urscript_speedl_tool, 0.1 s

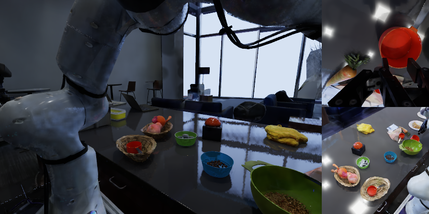R 475 243 231, 18 96 23, -95 11 28, 36. Camera 370, 0 21 98, 100 2 0

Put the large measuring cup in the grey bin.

speedl(in_tool([0.009, -0.008, -0.004, 0.02, 0.01, 0.03]), a=5)
rq_move(152)
